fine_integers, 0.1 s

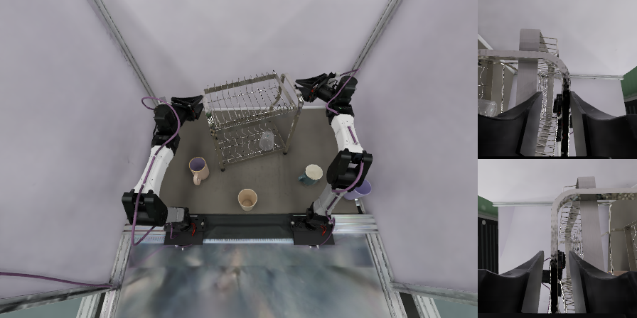R 503 -227 410, 72 69 0, 0 0 -100, 34. L 431 194 400, 93 -36 -4, 4 -1 100, 37. Camera -167 12 965, 49 3 -87, 0 -100 -3
50331,-22671,40983,-14762,6332,-6247,3396,43083,19411,39957,13964,9605,9136,3680

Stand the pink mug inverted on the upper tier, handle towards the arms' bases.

48793,-25080,41521,-14717,6765,-6243,3508,40629,20919,37520,15226,9384,9202,3544
